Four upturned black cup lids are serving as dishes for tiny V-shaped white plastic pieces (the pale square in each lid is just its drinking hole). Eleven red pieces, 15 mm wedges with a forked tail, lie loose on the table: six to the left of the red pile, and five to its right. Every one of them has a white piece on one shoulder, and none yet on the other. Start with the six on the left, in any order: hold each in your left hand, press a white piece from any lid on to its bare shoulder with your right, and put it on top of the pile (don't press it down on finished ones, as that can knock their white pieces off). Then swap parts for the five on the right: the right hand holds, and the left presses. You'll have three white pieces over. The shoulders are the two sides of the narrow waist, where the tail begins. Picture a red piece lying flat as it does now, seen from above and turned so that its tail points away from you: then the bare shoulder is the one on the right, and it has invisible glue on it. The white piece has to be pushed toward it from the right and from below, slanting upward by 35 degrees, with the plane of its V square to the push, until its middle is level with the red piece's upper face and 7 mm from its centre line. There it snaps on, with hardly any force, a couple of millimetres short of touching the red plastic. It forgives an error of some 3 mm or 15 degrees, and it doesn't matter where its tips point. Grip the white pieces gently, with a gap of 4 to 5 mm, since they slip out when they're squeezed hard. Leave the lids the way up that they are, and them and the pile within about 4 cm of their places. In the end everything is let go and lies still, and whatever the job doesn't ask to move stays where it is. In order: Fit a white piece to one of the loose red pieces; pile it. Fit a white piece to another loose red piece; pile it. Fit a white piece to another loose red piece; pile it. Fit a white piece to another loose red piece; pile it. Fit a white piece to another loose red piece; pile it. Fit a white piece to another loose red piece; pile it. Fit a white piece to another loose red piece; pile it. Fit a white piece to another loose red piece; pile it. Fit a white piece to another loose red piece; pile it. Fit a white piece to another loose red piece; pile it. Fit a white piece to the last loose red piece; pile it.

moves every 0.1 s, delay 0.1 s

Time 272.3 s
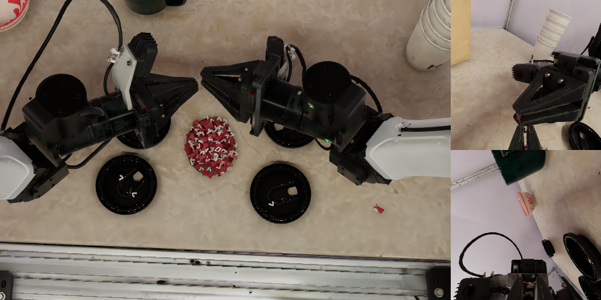C576 R498689324411518542500592460013 L494687321588516544547465419005

L500499502
L501499502
L501499502
L502499501
hold
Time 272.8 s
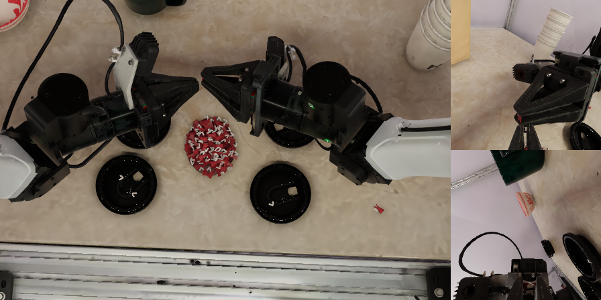C576 R498689324411519542500592460013 L495687321588516544547465419005

hold
L501500501
hold
hold
L501500500
L502500501
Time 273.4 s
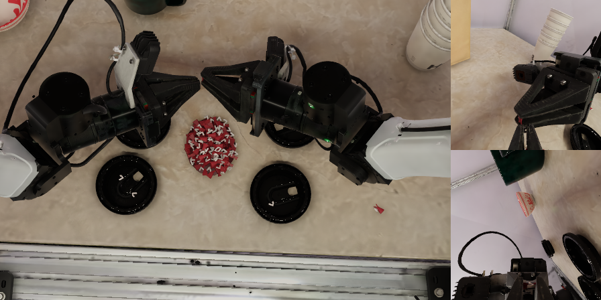C576 R498689324411519542500592460013 L495687322588516544547465419005

L503500501
L503500501
L504500501
L504500501
R498499499 L505500501
R498499498 L504500500
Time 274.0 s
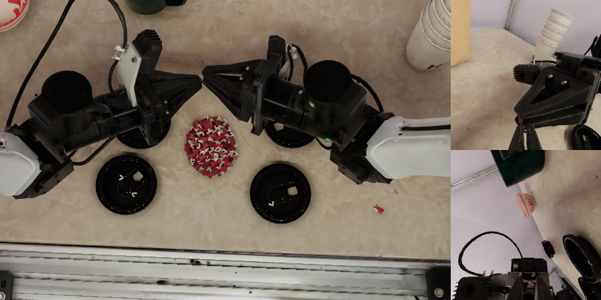C576 R499689325412519543500592460013 L496687322588516545547465419005

L503500500
R498499498 L503500499
R498499498 L503500499
R498499498 L503500499
R498499498 L502500499
R498499498 L502501498
